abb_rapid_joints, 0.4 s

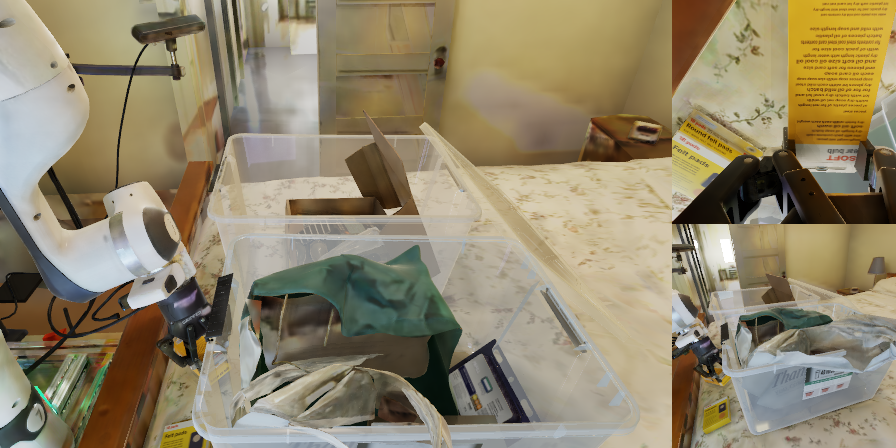R joints 49 -2 -11 -167 -71 152 154, 270 152 -7, 34 -30 -89, 73 68 5, 43. Camera 470 -399 661, 3 83 -56, 100 -4 0
MoveAbsJ [49.0,-1.8,-11.1,-167.4,-71.3,151.7,153.9], vmax, fine, tool0;
g_MoveTo 43.0;

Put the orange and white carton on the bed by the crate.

MoveAbsJ [48.6,0.5,-11.4,-166.6,-71.9,154.3,154.8], vmax, fine, tool0;
g_MoveTo 55.9;
